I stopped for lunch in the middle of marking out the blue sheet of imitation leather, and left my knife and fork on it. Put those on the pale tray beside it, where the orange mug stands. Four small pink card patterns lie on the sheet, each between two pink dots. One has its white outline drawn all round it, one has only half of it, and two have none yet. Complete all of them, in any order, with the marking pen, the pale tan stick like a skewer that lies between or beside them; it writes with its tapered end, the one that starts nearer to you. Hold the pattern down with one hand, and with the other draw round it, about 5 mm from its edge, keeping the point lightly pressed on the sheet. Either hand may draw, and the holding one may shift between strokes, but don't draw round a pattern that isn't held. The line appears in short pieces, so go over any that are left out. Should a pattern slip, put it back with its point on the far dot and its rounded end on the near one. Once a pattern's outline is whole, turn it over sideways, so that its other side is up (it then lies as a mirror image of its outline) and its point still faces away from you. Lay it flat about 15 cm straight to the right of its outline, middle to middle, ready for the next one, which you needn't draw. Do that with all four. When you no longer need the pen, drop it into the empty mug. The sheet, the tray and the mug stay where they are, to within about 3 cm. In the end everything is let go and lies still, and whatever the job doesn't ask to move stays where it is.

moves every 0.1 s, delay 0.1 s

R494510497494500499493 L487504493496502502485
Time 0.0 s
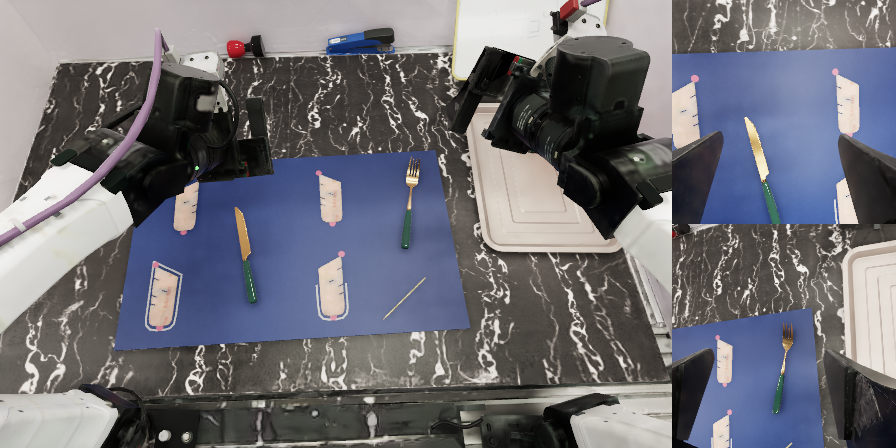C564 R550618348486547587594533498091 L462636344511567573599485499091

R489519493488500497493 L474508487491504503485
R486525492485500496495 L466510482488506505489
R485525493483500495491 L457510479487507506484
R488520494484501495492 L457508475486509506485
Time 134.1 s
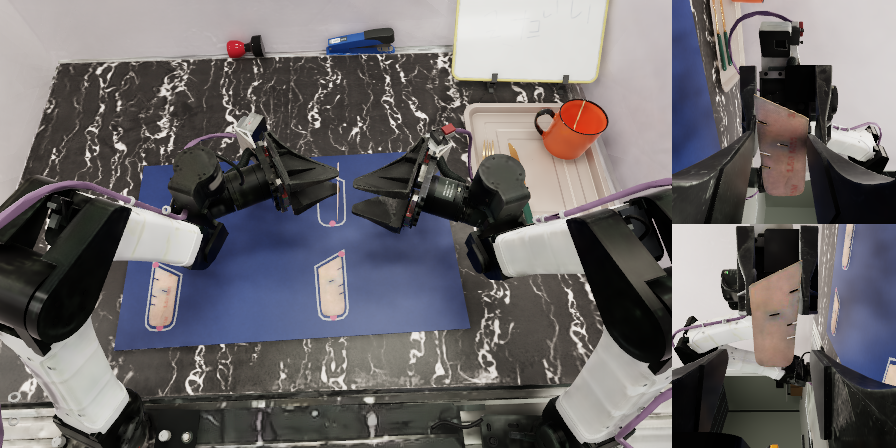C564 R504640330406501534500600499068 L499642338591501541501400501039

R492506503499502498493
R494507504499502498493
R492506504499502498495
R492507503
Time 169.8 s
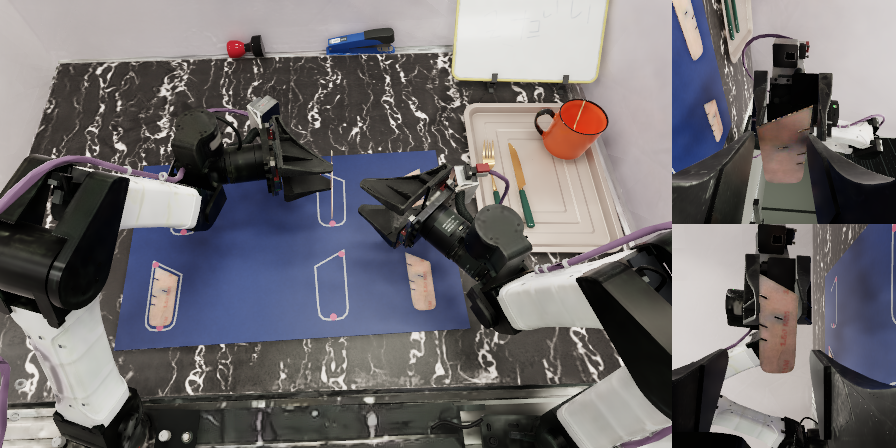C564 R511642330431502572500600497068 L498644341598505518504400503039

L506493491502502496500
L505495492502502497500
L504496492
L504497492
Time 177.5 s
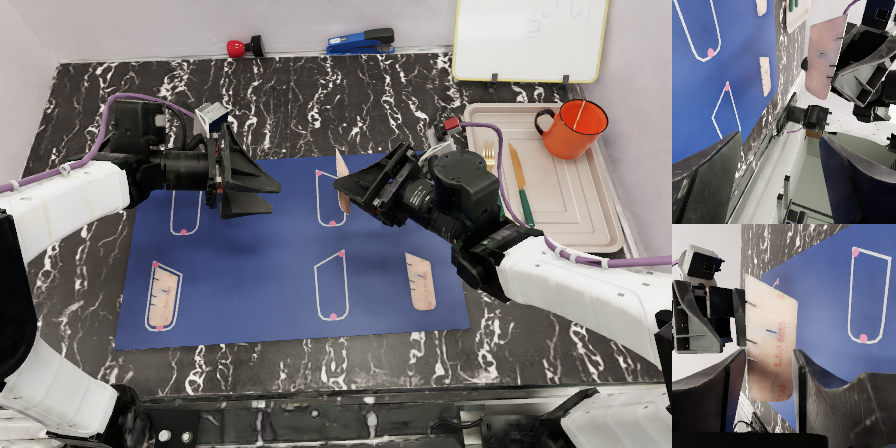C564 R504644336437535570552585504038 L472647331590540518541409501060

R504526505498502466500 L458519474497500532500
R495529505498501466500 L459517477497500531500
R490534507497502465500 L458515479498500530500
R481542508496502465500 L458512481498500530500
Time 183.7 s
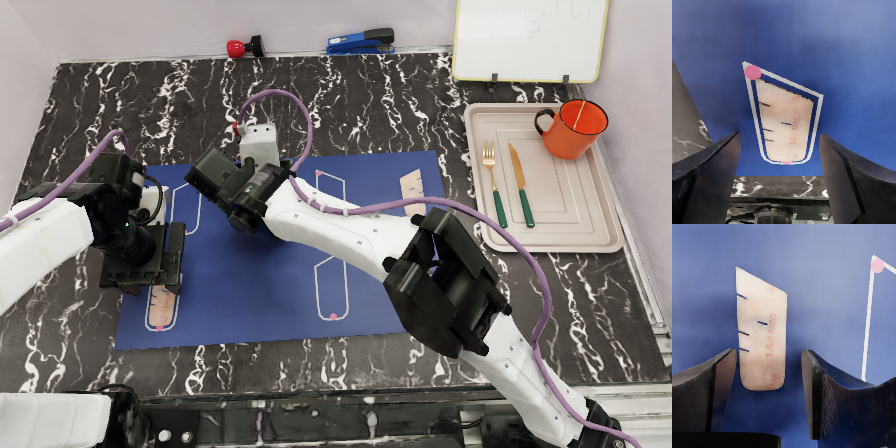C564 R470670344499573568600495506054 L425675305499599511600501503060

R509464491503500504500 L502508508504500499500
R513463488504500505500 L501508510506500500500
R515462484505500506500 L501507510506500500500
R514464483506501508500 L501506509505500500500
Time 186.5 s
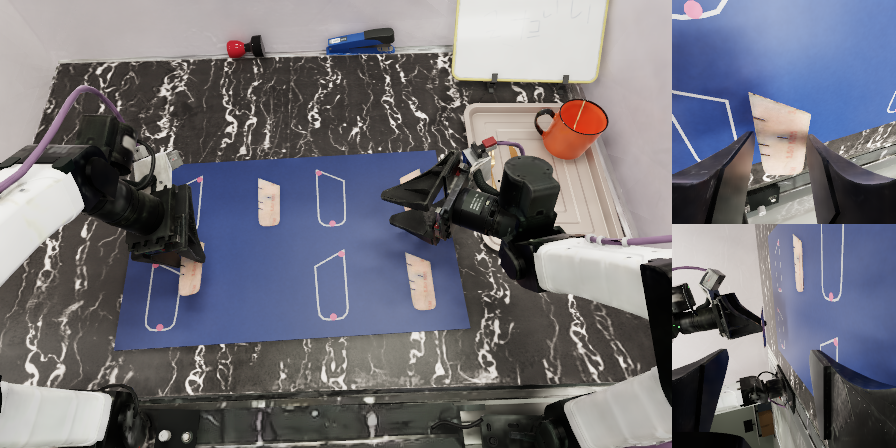C564 R517649331416520550518598491067 L446660315541590514591458506039

R466465500508495525500 L556469527504502468500
R480468501509497517500 L556468529505501467500
R494470504511500511500 L555468530506501467500
R498475505511500507500 L554467530507501467500
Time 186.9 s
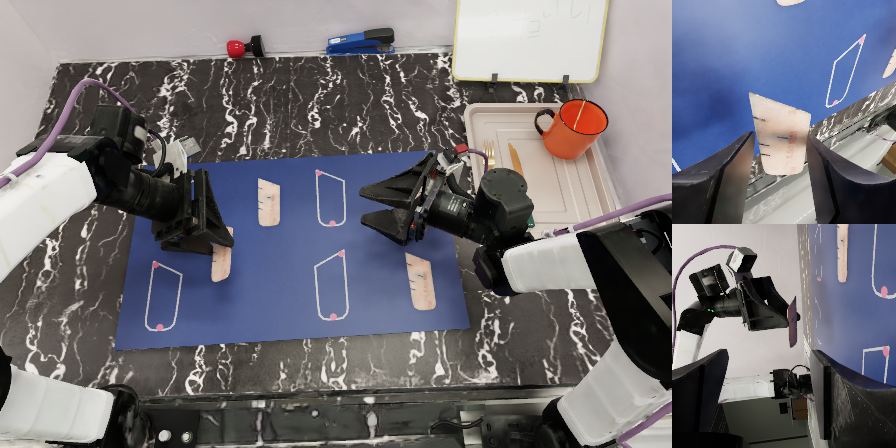C564 R510646330412509547505599490067 L457657319560579513579439508039

R499480504509500505500 L554467530507502466500
R499484504509500504500 L554468529507502466500
R499486504508500504500 L554470527506502466500
R499488503507500503500 L553472524505503466500
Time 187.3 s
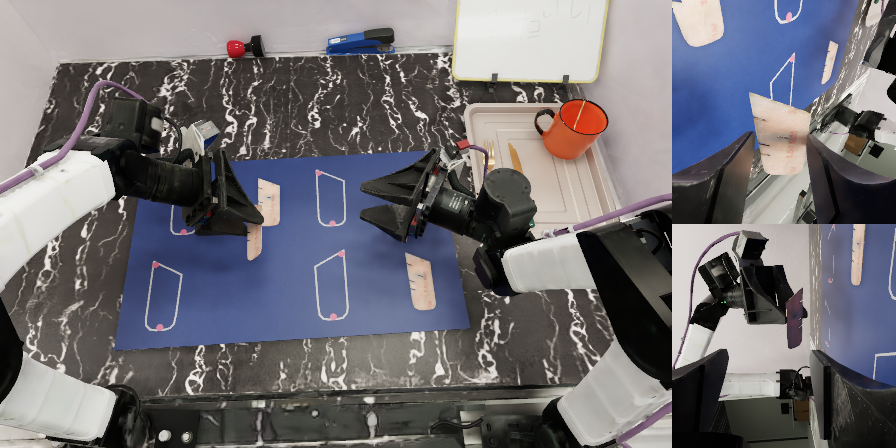C564 R510643330412504547501600494067 L472652327580557517557418507039

R499491503506500502500 L552472522505503466500
R499494503504500501500 L551471523506503466500
R499496503 L537472517506503474500
R499499502 L534470517507504475500
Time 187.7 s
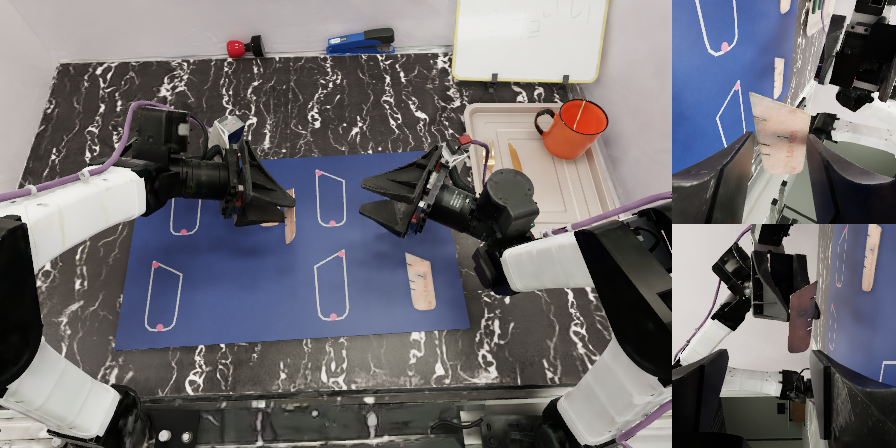C564 R510641331412501547500600498067 L484651332591538518537408510039

L531468515508504477500
L531472513508504478500
L524478507507504483500
R501502500 L521477504507504485500
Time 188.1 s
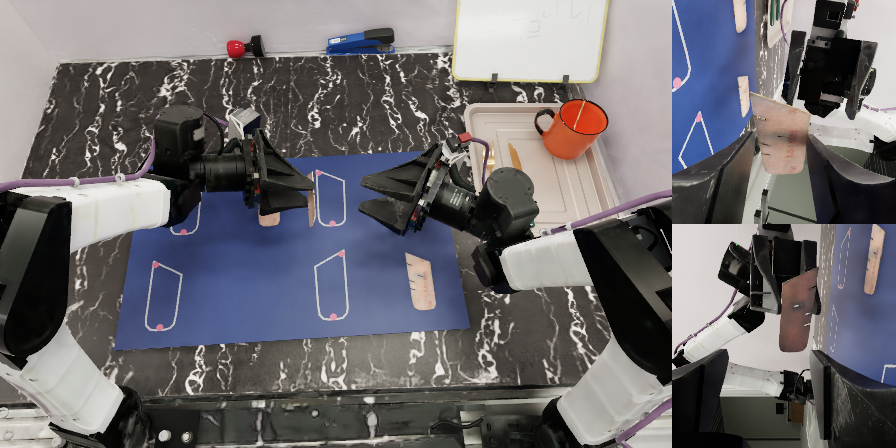C564 R510641331412500547500600499067 L492648336596521519520402509039

L517475504508504486500
L517478503508504487500
L515482502507503489500
L516483500507504490500
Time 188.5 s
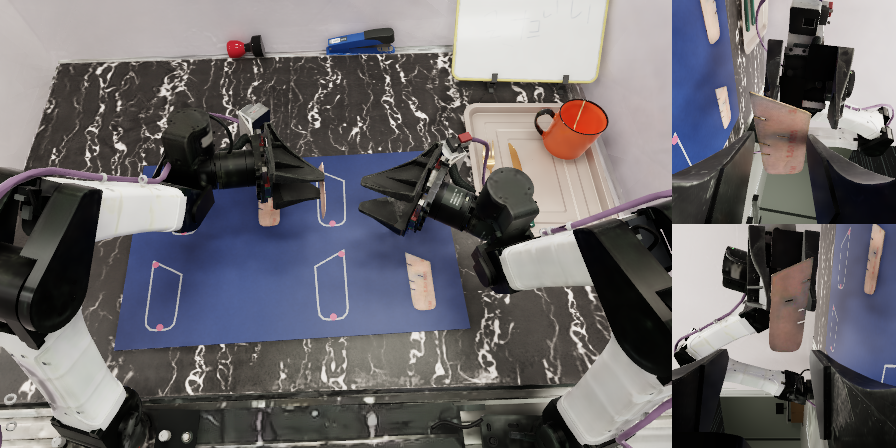C564 R510641331412500547500600499067 L495645339597512519511401508039

L514482500507503490500
L514483501507503491500
L513484501507502492500
L510484501507502493500
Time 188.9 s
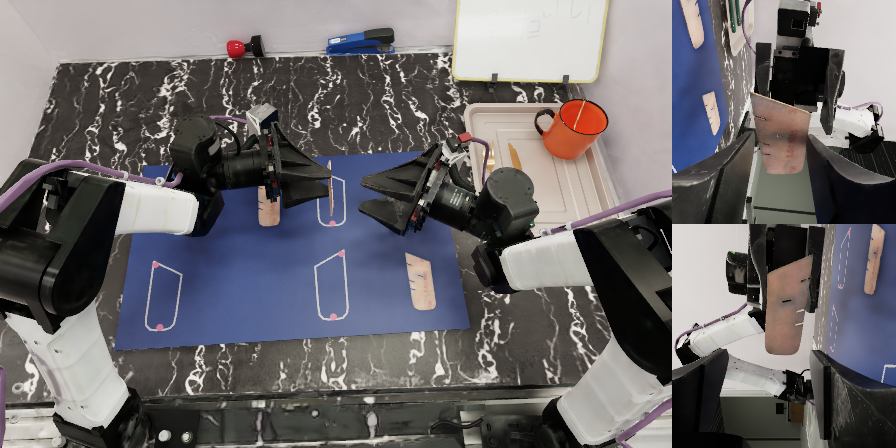C564 R510641331412500547500600498067 L497645339598507518505401509039

L508483501508502495500
L506484501508501496500
L506486501508501497500
L505487501508501497500
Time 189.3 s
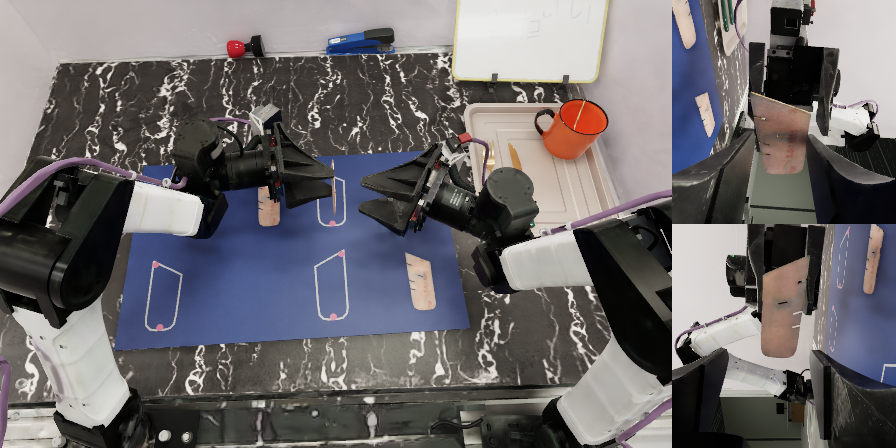C564 R510641331412501547500600498067 L498644339598504518503400508039

L505487501508502497500
L505488501507501498500
L504491502505501498500
L503495502503501499500
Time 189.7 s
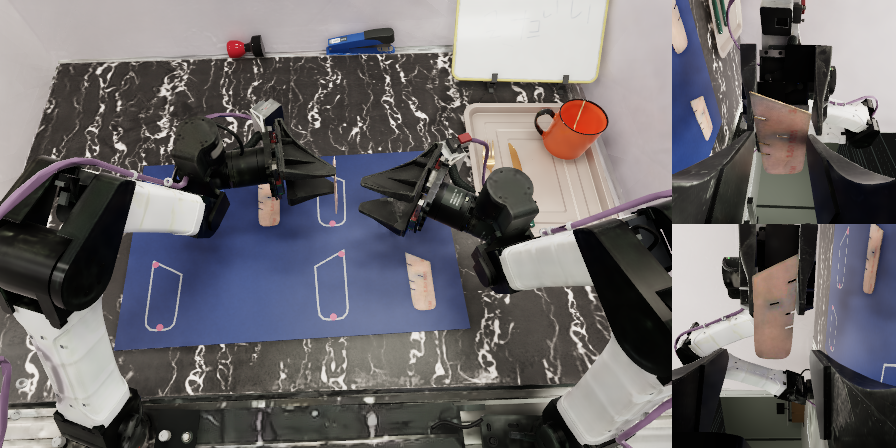C564 R510641331412501547500600498067 L499641339599502517501400503039

L501497501
hold
hold
L499502499
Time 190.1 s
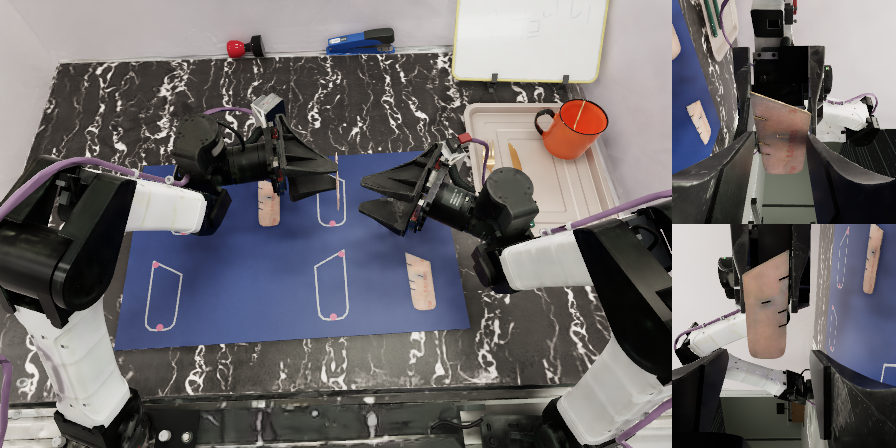C564 R510641331412501547500600498067 L499640339599501516501400501039

L499502499
L499502499
L500502500
L500502500
L500502500
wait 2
R494499501
R489497502500498500500
R485496504501498501500
R481494506501497501500
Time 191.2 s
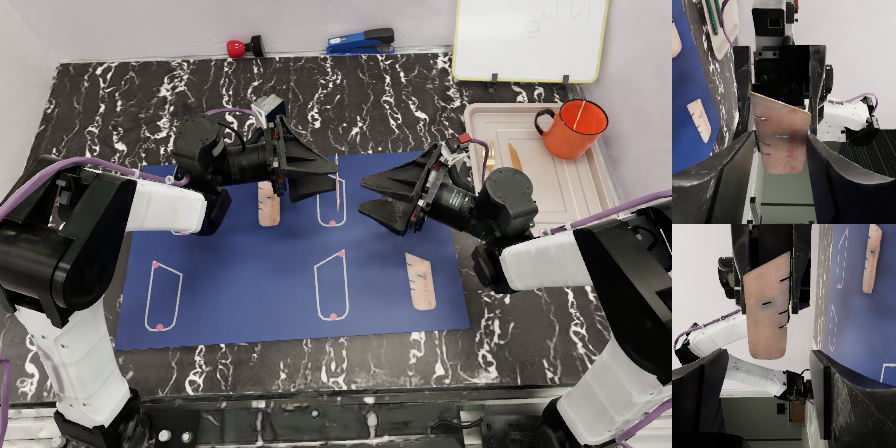C564 R509641331411501546500600497067 L499641339599501516501400502039

R484493507
R486493507501499501494
R488493507501499501494
R487493507501499501495
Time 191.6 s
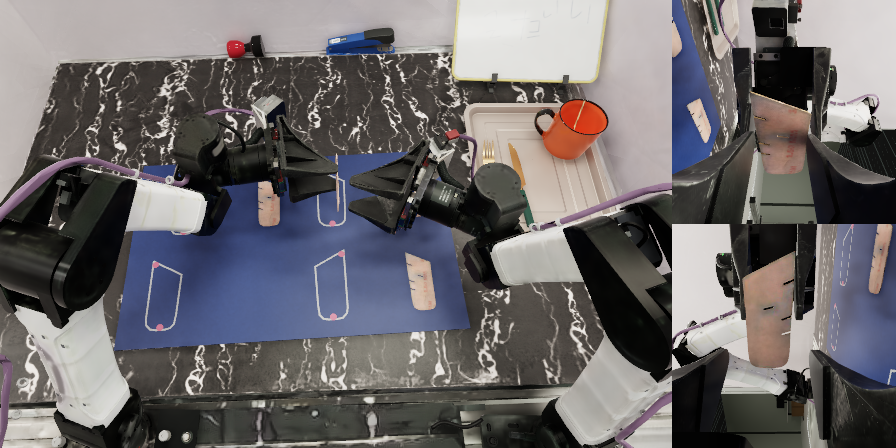C564 R505640332410501544500600498062 L499641339599501516501400502039

R488494507
R488496504
R489498502500499501500
R488499500500498501500
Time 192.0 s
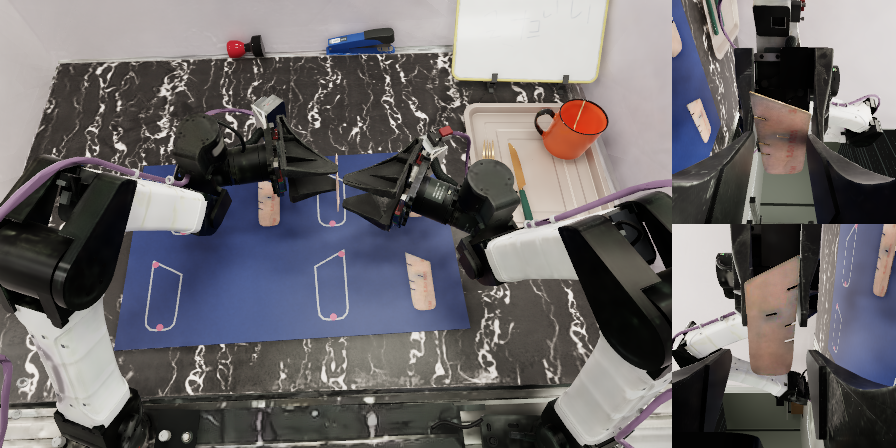C564 R503640332410501543500600498062 L499641339599501516501400502039

R490498501
R492496503501499501494
R494494504501500502494
R495493504
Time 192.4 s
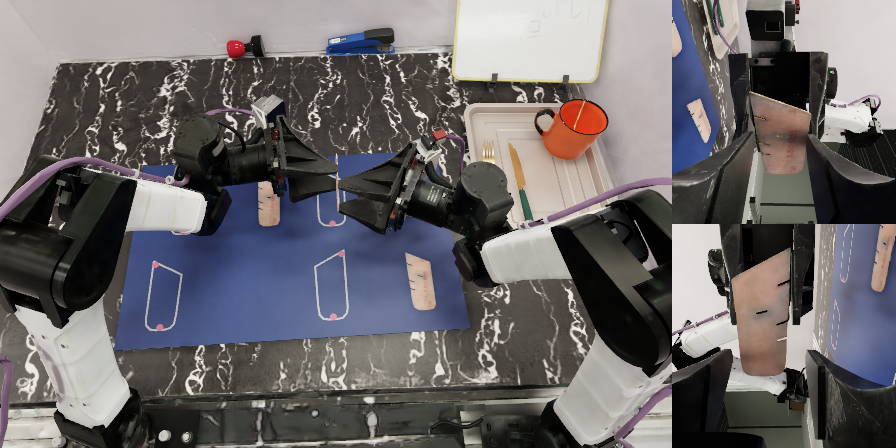C564 R502642331409501542500600497057 L499641339599501516501400502039

R495494504
R495493504
R496493503
R498494503
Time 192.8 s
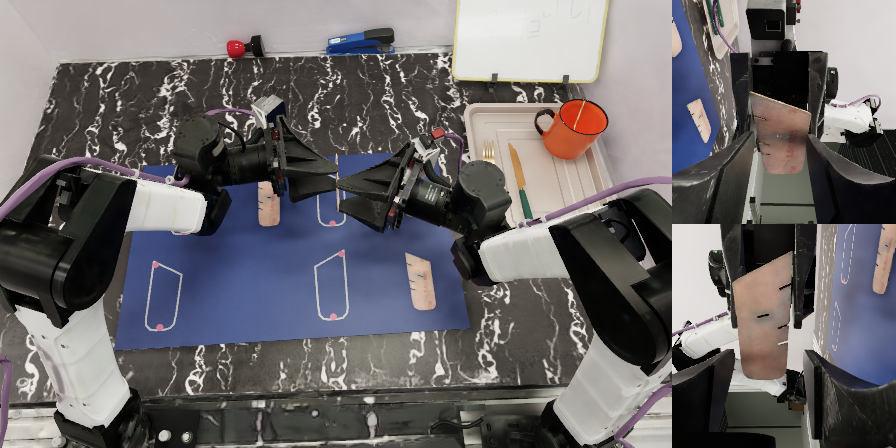C564 R500641332409501542500600498056 L499641339599501516501400502039

R499496501
R500498501
hold
hold
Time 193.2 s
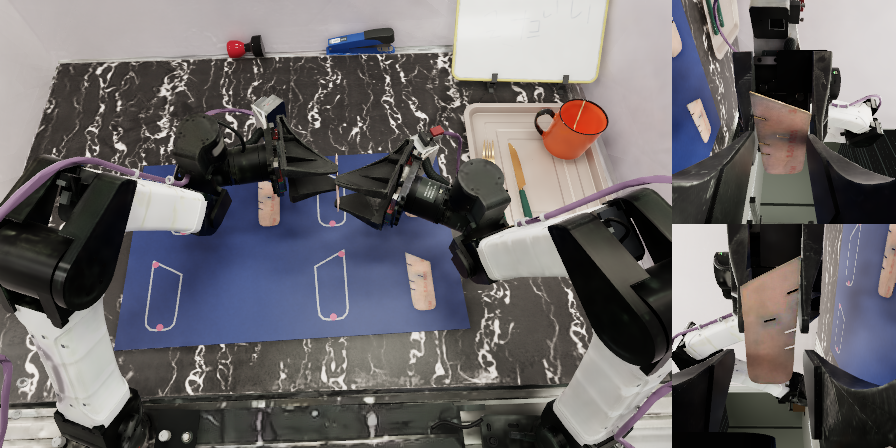C564 R500640332409500542499600498056 L499641339599501516501400502039

R500500500501500500490
R500500500501500500490
R500500500500499500492
hold
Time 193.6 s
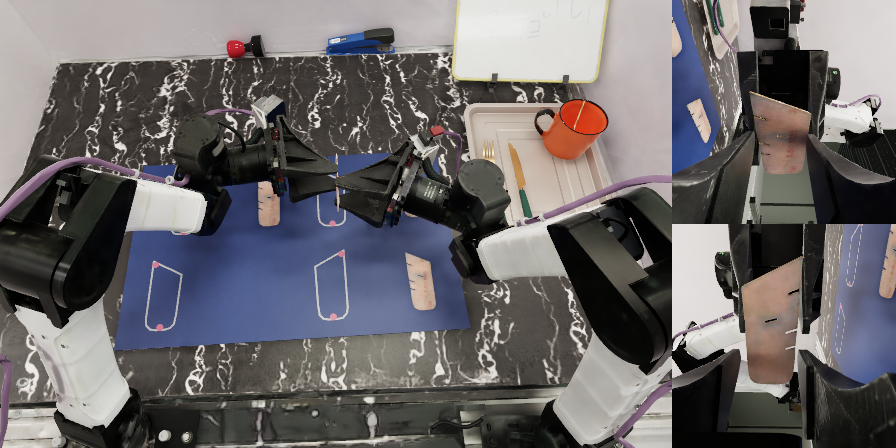C564 R500640332409499542498600498047 L499641339599501516501400502039

hold
hold
R500501499500500499487
R500501499500500499487
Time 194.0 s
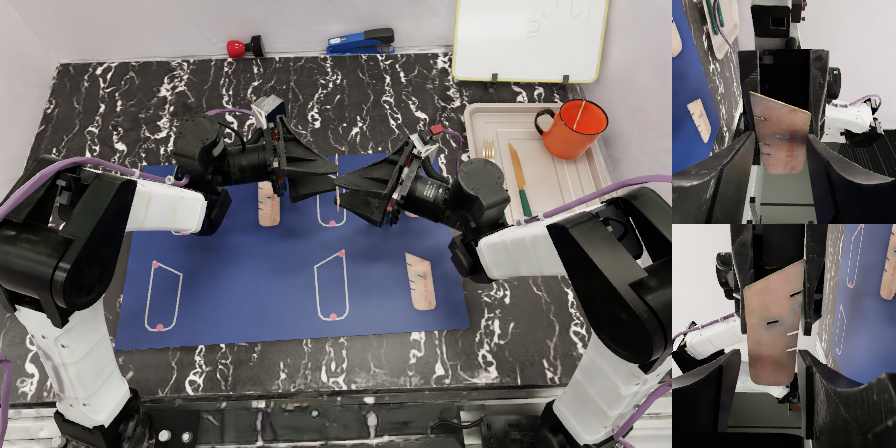C564 R500640332409499542498600499041 L499641339599501516501400502039

R500501499500500499491
hold
hold
hold
R501501499500500500506
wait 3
L500500500500500500514
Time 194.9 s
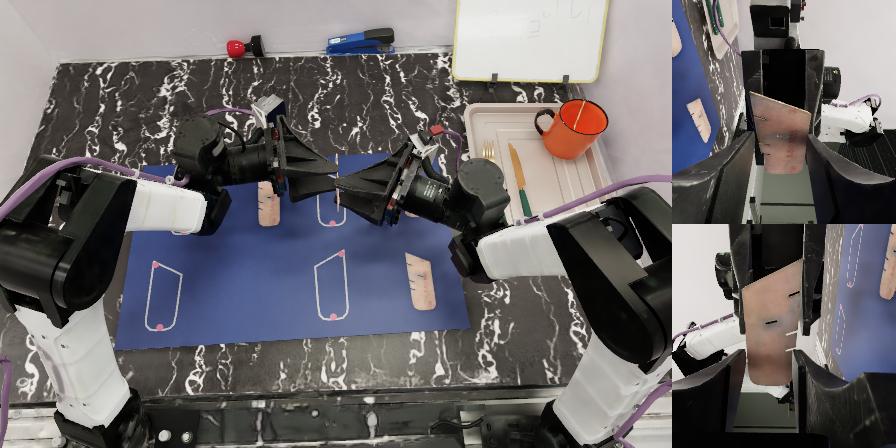C564 R500640332409499542498600498038 L499641339599501516501400502039

L500500500500500500514
L500500500500500500512
hold
hold
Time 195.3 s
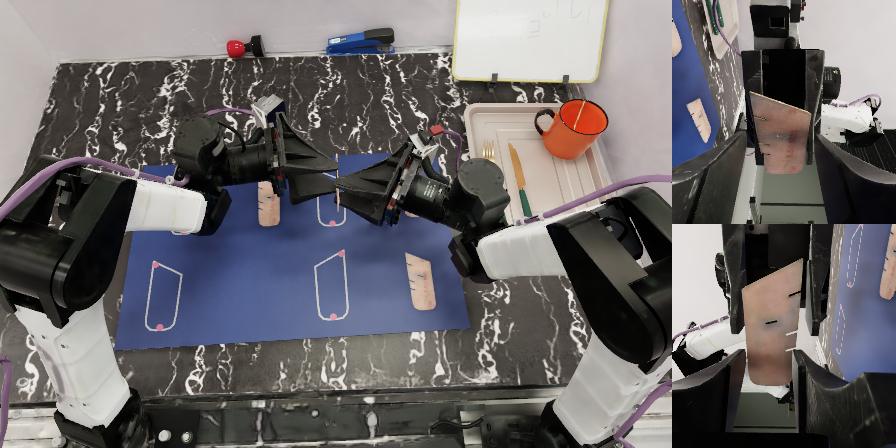C564 R500640332409499542499600498038 L499641339599501516501400502053

hold
hold
L500500500500500500508
L500500500500500500508
L500500500500500500506
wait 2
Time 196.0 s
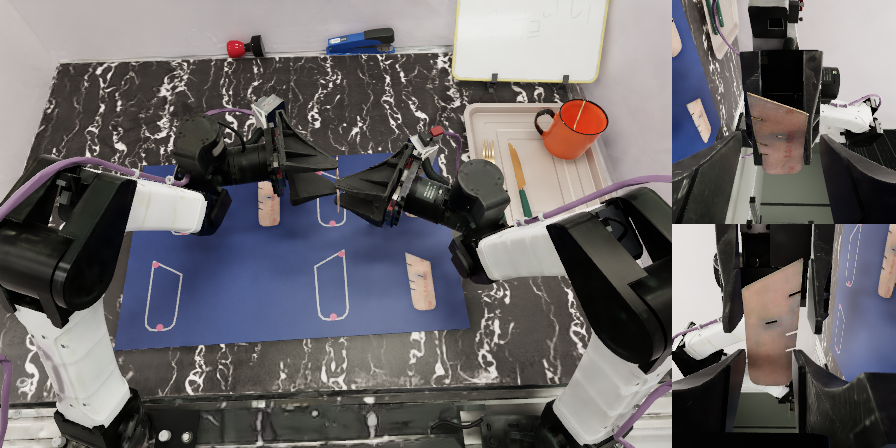C564 R500640332409499542499600498038 L499641339599501516501400502060

hold
L494500500
L488500500
R502502495500500491500 L475500499
R504506489501500483500 L462500500
R507508485501500476500 L453499495501498507500
R508508482502500472500 L453497488503497515500
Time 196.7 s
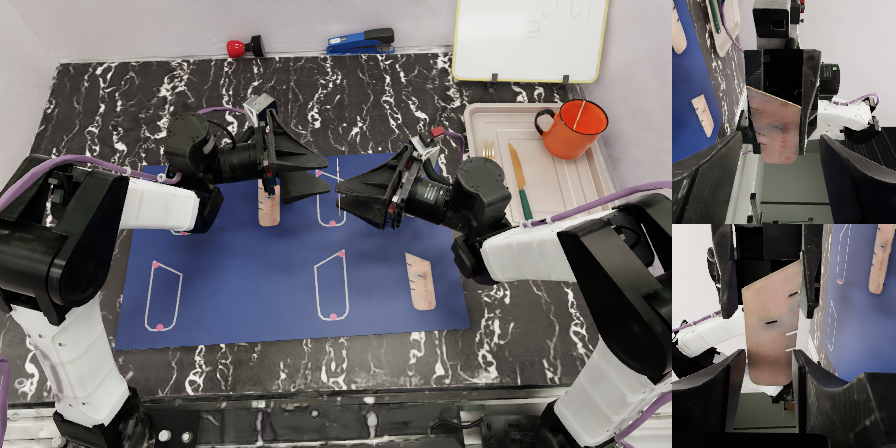C564 R501640330410507542508600500038 L492642341598502518502400503060

R509517482500500469500 L457492479504498521500
R509526482497500467500 L459489475506499524500
R508527483496500466500 L458497474503498526500
R508523484498501466500 L455506476500497528500
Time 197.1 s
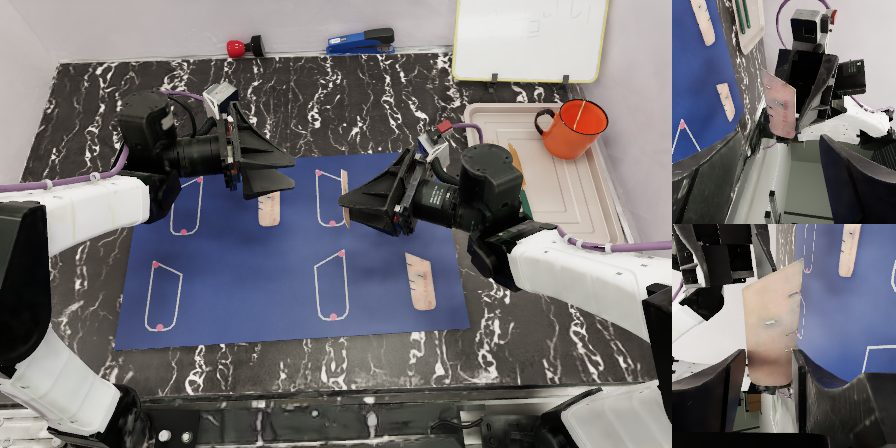C564 R504643324415532542537593502038 L479636338595520522522403493060

R506519483499501466500 L452510475498495530500
R506518482500501466500 L451506472499495531500
R504517483500501466500 L451503471500496531500
R504516485500501466500 L453501470500497530500
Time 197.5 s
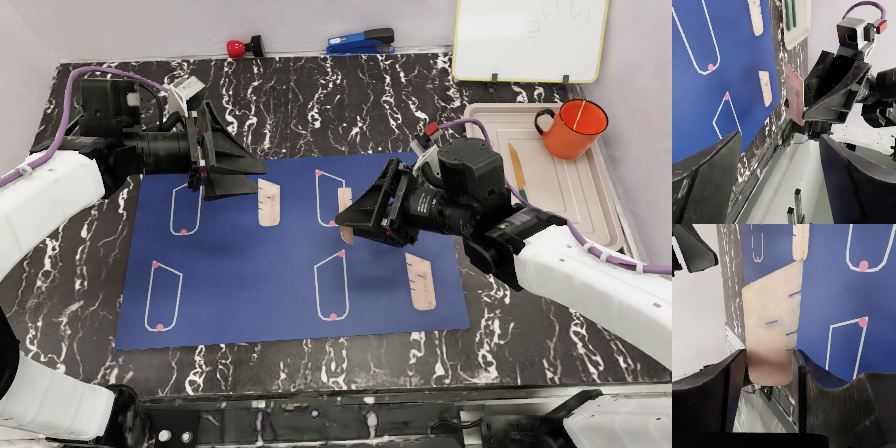C564 R503647319428555542562579504038 L466636334585544529548413492060

R496517482500502466500 L454502470500497529500
R489518480501502467500 L454501471500496529500
R480521480501503468500 L456499473501496527500
R476526483500504469500 L459497476501496525500
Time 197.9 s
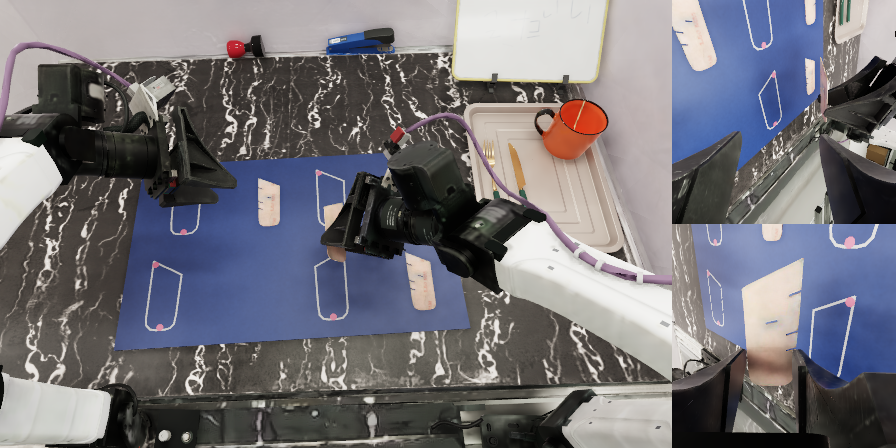C564 R495650312443571541580560508038 L454636329570564533569428492060

R481525490500505472500 L465496480501497521500
R480521493500507474500 L466497481501496520500
R478517493501507475500 L466496481501496519500
R477514493501507477500 L467495482502496518500
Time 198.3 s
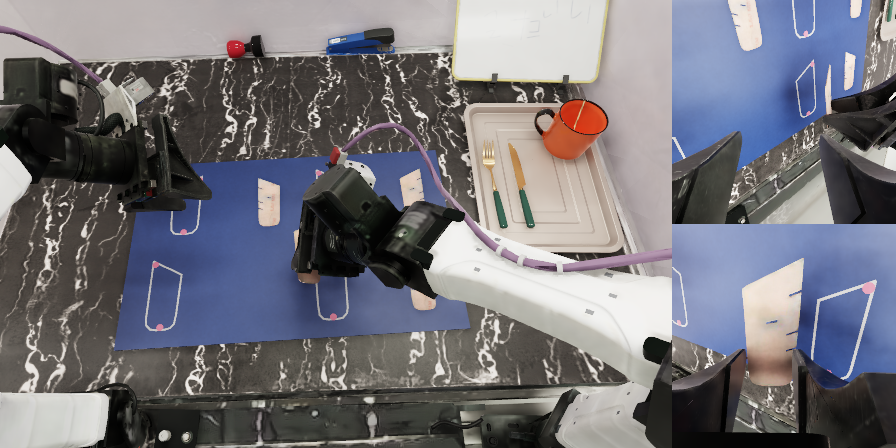C564 R484656309460581542591540510038 L446636325556575536581442492060

R475516489501506476500 L465492483503496519500
R478518488501507475500 L464492483503496520500
R484516491501507477500 L467492484502496518500
R489516491501507479500 L463492483503495521500
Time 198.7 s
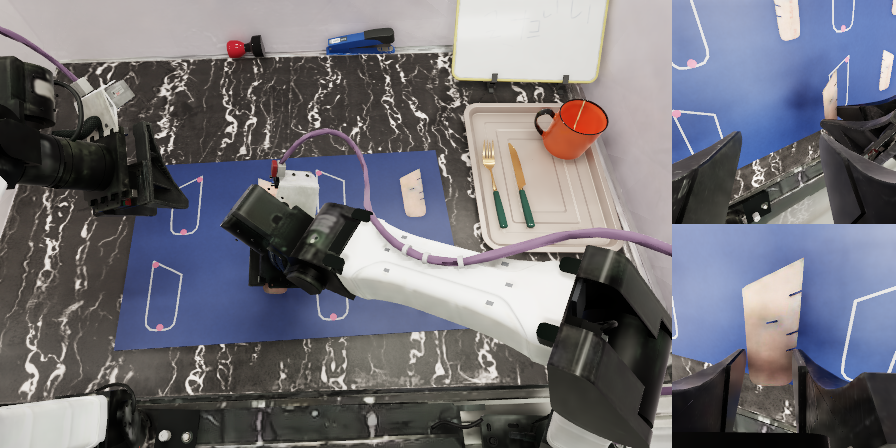C564 R471660305474586543596524510038 L437634322542582540590458492060

R497515491501507480500 L460492482503494523500
R497513494501507481500 L455491480504494526500
R495514493502506482500 L452490480504493527500
R502511493501505485500 L463492484503495520500
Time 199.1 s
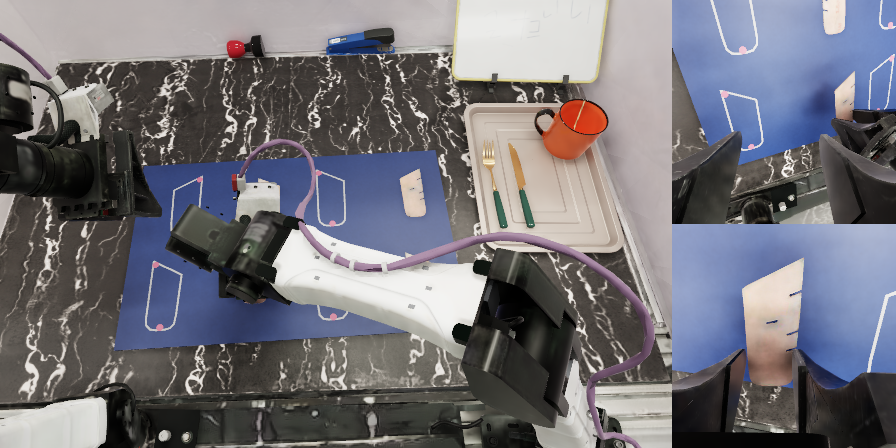C564 R465663304484588544599514509038 L428632319524586544597476494060

R507512493501504486500 L465493485502495519500
R509511495501504487500 L468495485501495517500
R505508498502504489500 L469495485501495517500
R505508498502504490500 L475495486501495513500
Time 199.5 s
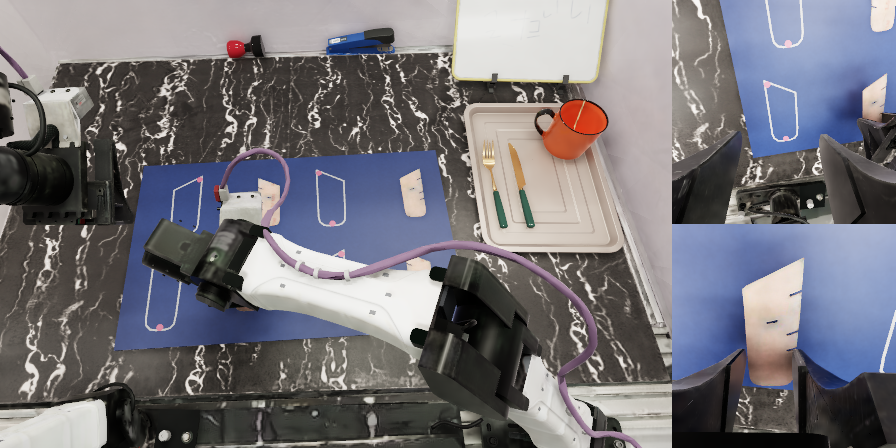C564 R463667302490589544599507508038 L420630317509588547600492495060

R509511497502504491500 L483497488500496509500
R511511498502503493500 L489501490499497505500
R511511499502503494500 L492502491498497503500
R510513499502503494500 L494503492499497502500
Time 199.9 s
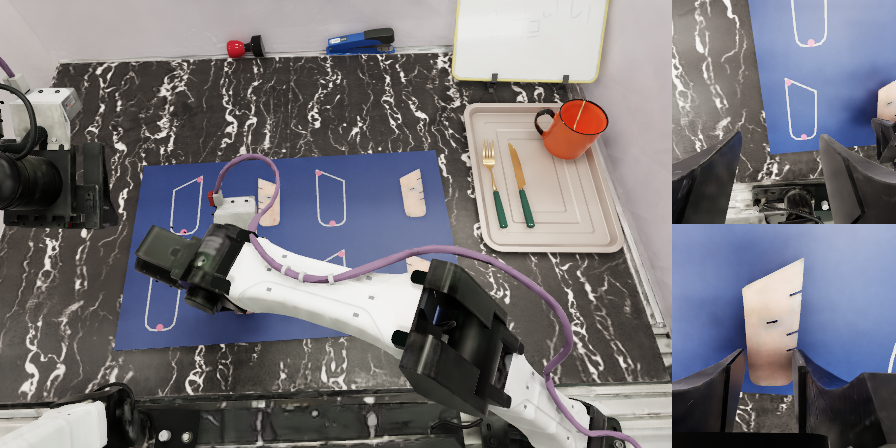C564 R463669302493590543600504508038 L417629316503587549600499496060

R510512499502503494500 L494502492499497501500
R509512500502503495500 L496502492
R510515499502503494500 L497503493
R510517499502503494500 L500504496
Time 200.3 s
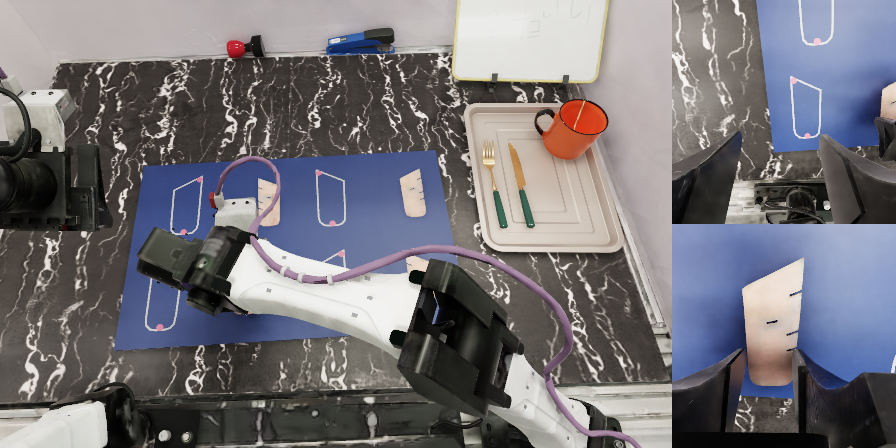C564 R463671302493590543600504507038 L416629315501587549600500498060

R510514499502503494500 L501504498
R509511499502503495500 L500502500
R510509499502503494500
R510509499502503494500
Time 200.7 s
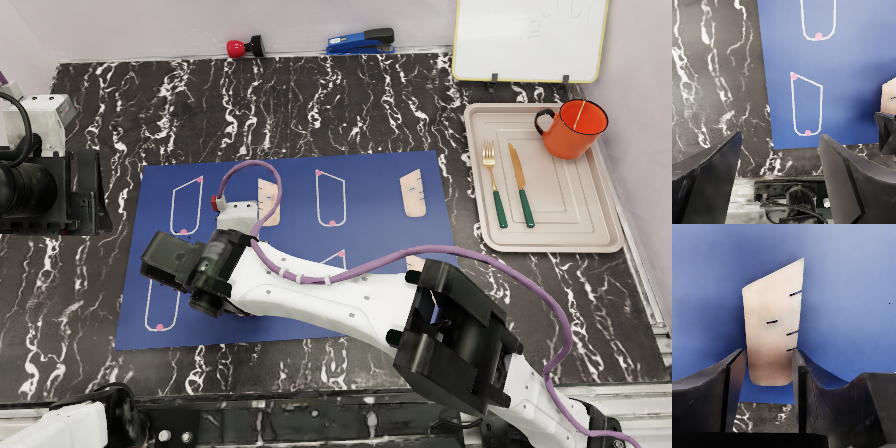C564 R463672302493590543600504507038 L416629314501587548600500498060

R510508499502503494500
R510508499502503494500
R509507499502502495500
R509505498501502495500
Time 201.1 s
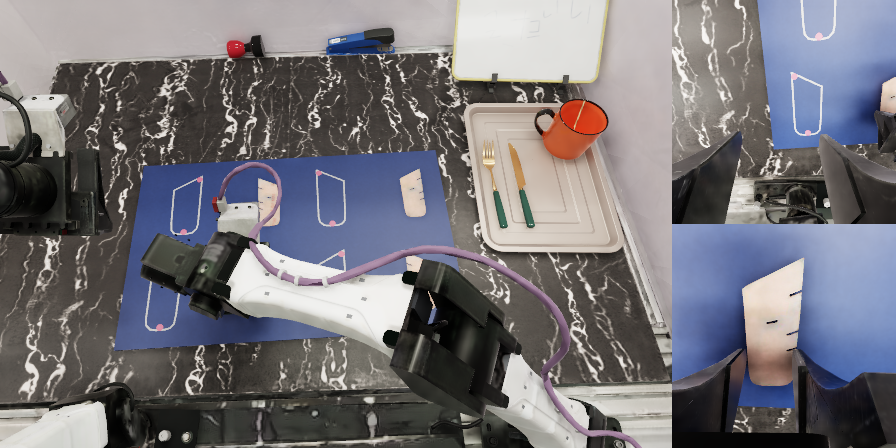C564 R463674302496589545600502506038 L416629314501587548600500498060

R507502499500501497500
R505500500
R502500500
hold
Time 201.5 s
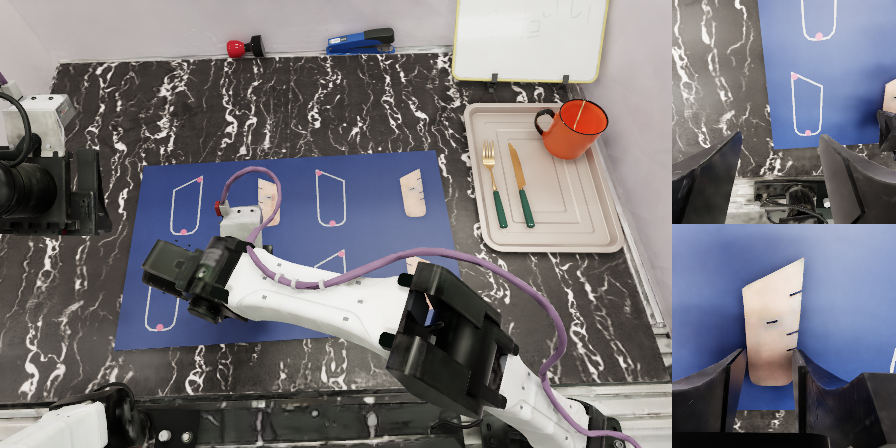C564 R465674301499589545600499505038 L416629314501588548600500499060

hold
hold
hold
hold
R500500501500500500517
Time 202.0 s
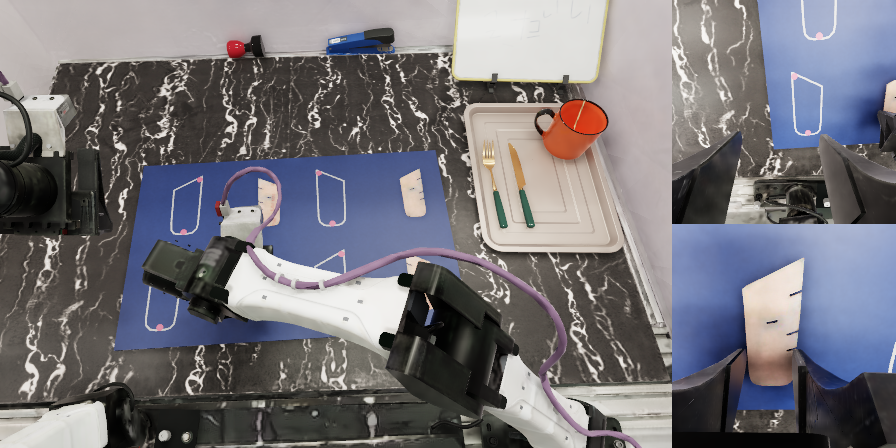C564 R465674301499589545600499505038 L416630314501588548600500499060

R500500501500500500517
R500499501500500500514
R500500501
R499500500
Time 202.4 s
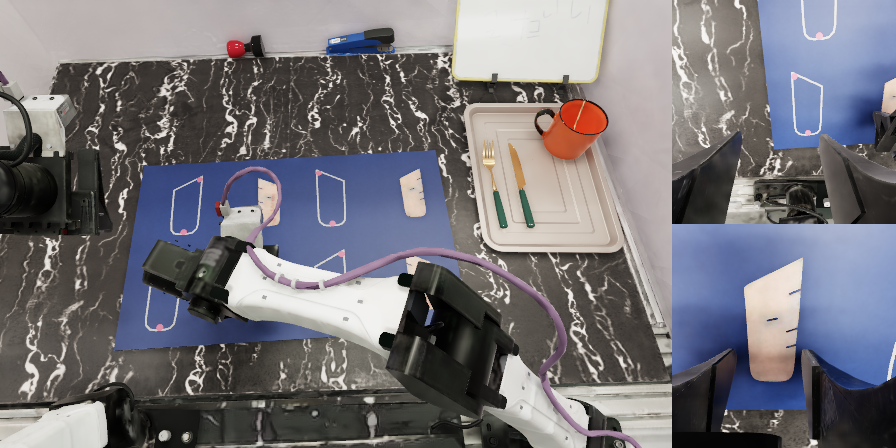C564 R465674301499589545600499505054 L416630314501588548600500499060

hold
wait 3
R499484501
R499468501
R504462498
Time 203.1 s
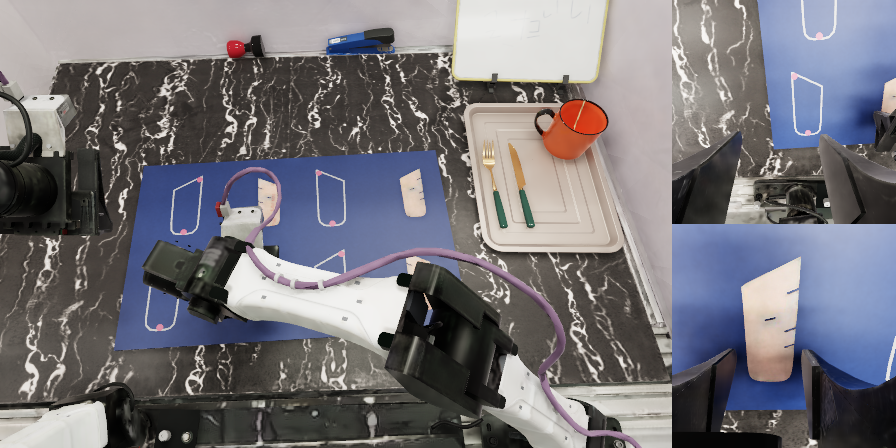C564 R465673301500589545600498505054 L416630314501588548600500499060

R510463495
R522470489
R527466487
R532461485501500503500
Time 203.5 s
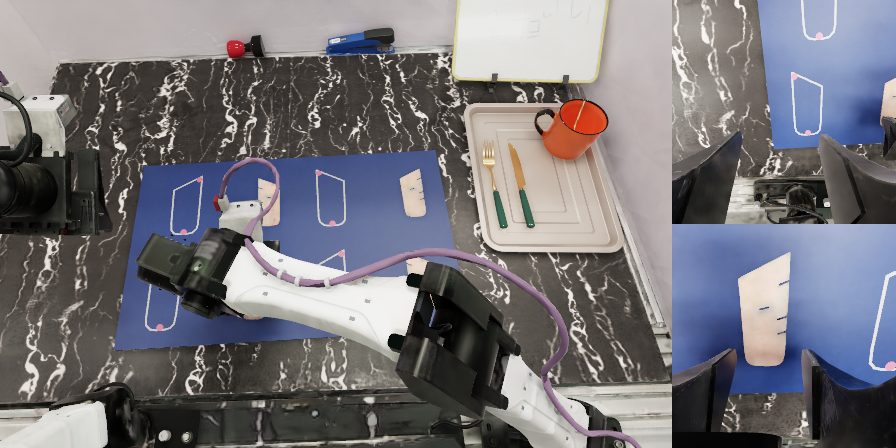C564 R470669300503590544600494505054 L416630314501588548600500499060

R531460483502500505500
R535464489502500506500
R536468497502500506500
R537470503503501506500
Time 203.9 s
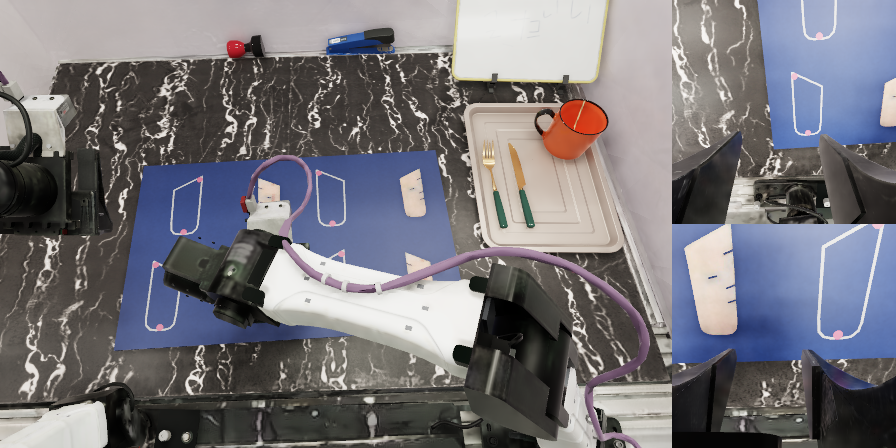C564 R483660295503590544600494505054 L416630314501588548600500499060

R525475505503500506500
R528476508503500506500
R531476508502499505500
R539476507502498504500
